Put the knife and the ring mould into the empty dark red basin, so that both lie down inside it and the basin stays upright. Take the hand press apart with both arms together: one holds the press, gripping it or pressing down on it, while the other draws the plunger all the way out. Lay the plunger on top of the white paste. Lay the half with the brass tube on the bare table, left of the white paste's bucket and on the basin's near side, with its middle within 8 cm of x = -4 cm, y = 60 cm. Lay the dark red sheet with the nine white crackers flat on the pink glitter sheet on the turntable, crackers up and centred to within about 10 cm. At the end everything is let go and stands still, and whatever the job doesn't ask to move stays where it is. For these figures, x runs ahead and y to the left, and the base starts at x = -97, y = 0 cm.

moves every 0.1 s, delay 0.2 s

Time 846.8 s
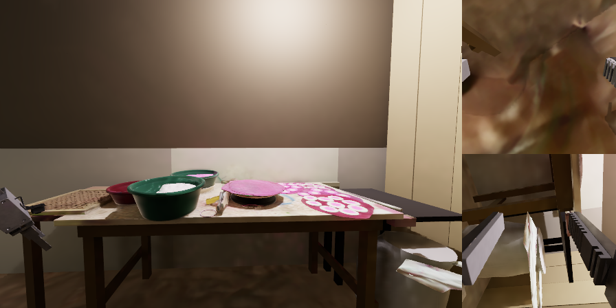C503 R663620296498505600515401506046e640562179 L357574364521590538584503446092e349562300 E500502

R505480491502498495500 L493476498501501501500
R505479492502498496500 L493476499500501501500
R501491498 L496489501496501500500
R504479491503498495500e496489498 L494477498501502501500
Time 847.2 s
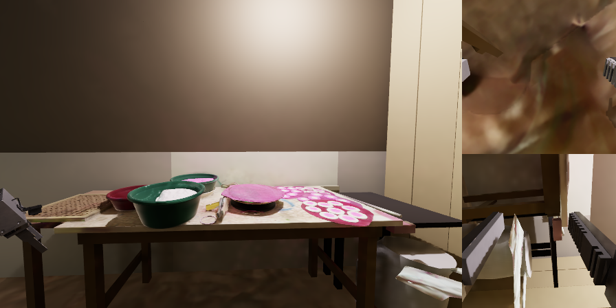C503 R664619290495503600509400504046e639562176 L354570360521590538583504445092e347558296 E500502

R504479492503498495500e496491499 L493476499500502501500
R501491498 L496488501496501500500
R505479491502498495500 L494476498501501501500
R505479492503498495500 L493476499500501501500
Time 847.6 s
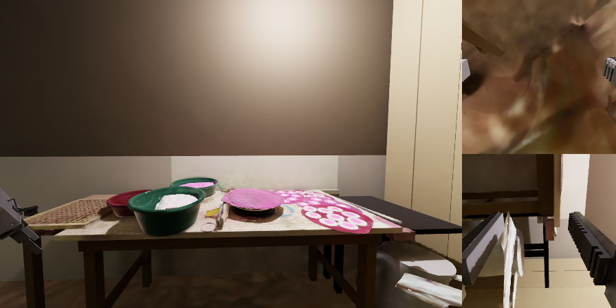C503 R665626289494502600504400502046e638570178 L351575362522591535582503443092e346560298 E500502

R501491498 L496488501496501500500
R504479492 L493476498501502501500
R504479492 L493476499500502501500
R502492497 L496488501496501500500
